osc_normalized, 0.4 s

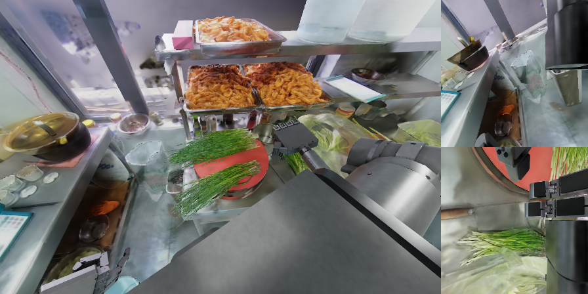R 278 -528 213, -2 -14 -99, -43 90 -12, 27, tips -109 -53 141, -109 -78 140, -85 -95 144, -52 -80 41, -35 -101 41. L 336 389 60, 90 24 -36, 25 -97 -3, 168, tips -105 4 160, -204 186 113, -181 211 113, -46 83 41, -28 103 40. Base. Head -32 48. Camera 28 -31 776, 57 -36 -74, -53 -85 0

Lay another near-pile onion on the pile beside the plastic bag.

[0.217, 0.628, 0.031, 0.048, 0.007, 0.600, 0.68, 0.000, 0.000, 0.000, 0.000, 0.000, 0.000, 0.000, 0.000, 0.000, 0.000, 0.000, 0.000, 0.000, 0.000, 0.000, 0.000, 0.000, 0.000, 0.000, 0.000, 0.000, -1.00, 0.000, 0.000, 0.000, 0.000, 0.000, 0.000, 0.000, 0.000, 0.000, 0.000, 0.000, 0.000, 0.000, 0.000, 0.000, 0.000, 0.000, 0.000, 0.000, 0.000]
